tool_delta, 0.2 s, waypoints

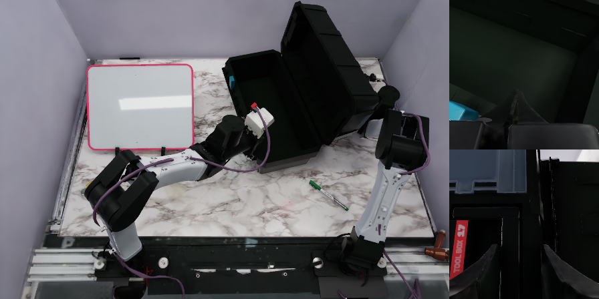R 341 811 702, -61 -5 79, -13 99 -4, 44. L 107 824 496, 73 34 59, 62 1 -78, 0. Camera 956, 0 88 48, 100 0 0

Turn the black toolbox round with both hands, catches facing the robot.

R495501496499500501456 L491503504500497498501
